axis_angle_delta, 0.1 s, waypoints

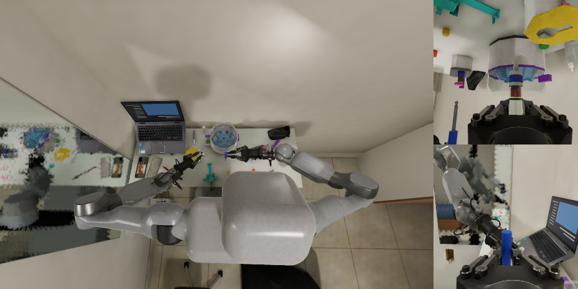R 351 8 297, -1 98 -19, 100 1 1, 17. L 390 166 195, 67 -66 -34, 71 71 0, 24. Camera 29 41 1296, 36 2 -93, 2 -100 -2

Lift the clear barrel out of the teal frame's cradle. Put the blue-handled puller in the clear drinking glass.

right position: -0.6 0.6 -1.0; rotation: -0.08 0.48 -0.87 1.6; gripper: 0.0
left position: -1.9 -5.0 -1.0; rotation: -0.76 -0.34 -0.55 0.6; gripper: 0.0
